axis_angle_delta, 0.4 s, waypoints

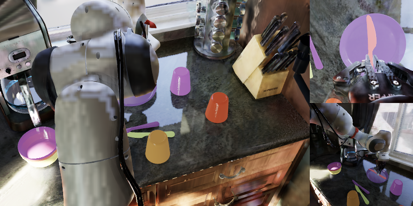R 672 -201 41, -3 0 -100, 99 -16 -3, 16. Camera -201 -12 860, 67 -20 -72, -29 -96 0

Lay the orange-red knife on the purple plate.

position: 0.5 0.1 -0.8; rotation: -0.08 -1.00 0.02 1.3; gripper: 0.0
